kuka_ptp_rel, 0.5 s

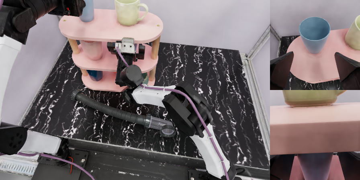R joints 56 133 91 78 48 -27, 440 99 288, 91 3 41, 4 -100 -3, 86. L joints -5 78 106 -40 0 0, 380 275 473, 98 -9 -19, -9 -100 1, 87. Camera -121 -14 767, 55 9 -83, 16 -99 0

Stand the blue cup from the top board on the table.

R: PTP_REL {A1 0.06, A2 0.05, A3 0.15, A4 -0.28, A5 0.20, A6 0.15}
R: GRIP(61.5)
L: GRIP(87.4)
